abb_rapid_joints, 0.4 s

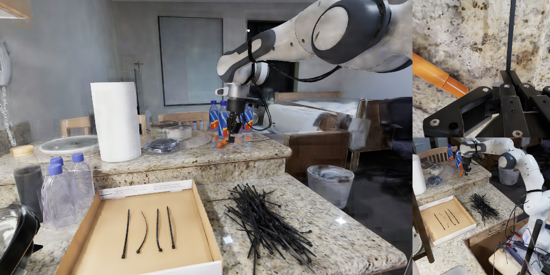R joints -14 44 12 -63 0 108 -80, 759 -60 163, 2 13 -99, -96 26 1, 4. Camera 9 422 394, 87 -43 -24, -45 -90 -2
MoveAbsJ [-14.3,44.2,11.8,-63.4,-0.1,108.3,-79.9], vmax, fine, tool0;
g_MoveTo 3.5;

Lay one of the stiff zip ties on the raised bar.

MoveAbsJ [-12.5,50.0,10.7,-57.6,-2.9,108.4,-81.2], vmax, fine, tool0;
g_MoveTo 2.3;
